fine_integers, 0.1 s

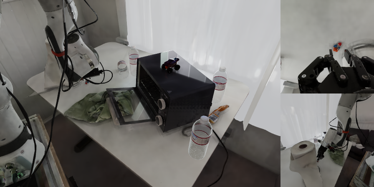R 391 382 49, 14 43 -89, -95 31 0, 37. Camera 155 -573 634, 42 66 -62, 81 -58 -6
39108,38229,4875,-16072,22093,3870,3711

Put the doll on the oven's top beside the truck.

39135,39003,2894,-15999,22155,3851,3775
